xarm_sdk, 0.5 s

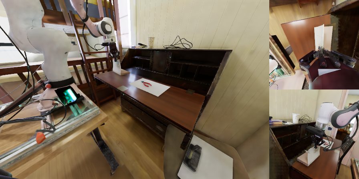R 493 113 149, 5 -3 -100, 97 -24 6, 10. Camera -36 -645 290, 64 59 -49, 67 -74 -2
arm.set_servo_cartesian([492.8, 112.7, 149.1, 176.6, 1.0, 76.0])
arm.set_gripper_position(99)

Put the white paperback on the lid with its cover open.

arm.set_servo_cartesian([467.4, 114.9, 139.3, 176.8, 0.3, 76.0])
arm.set_gripper_position(342)
